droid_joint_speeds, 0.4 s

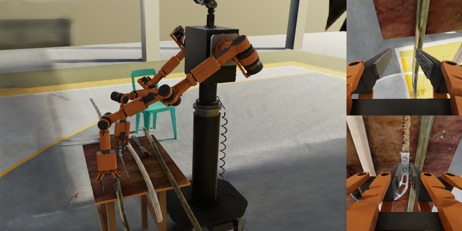R joints 139 -90 -131 -56 26 89 -58, 490 -135 72, 14 1 -99, 99 1 14, 17. L joints -142 -103 143 -11 -38 62 71, 617 243 81, 0 1 -100, -100 9 0, 51. Torso joints 21. Base. Camera 771 1537 911, -32 -88 -34, -94 35 0

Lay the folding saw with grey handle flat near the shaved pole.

[-0.15, -0.10, -0.07, -0.25, -0.11, 0.11, 0.20, 1.00, 0.00, 0.00, 0.00, 0.00, 0.00, 0.00, 0.00, 0.27, 0.000, 0.000, 0.000, 0.000]
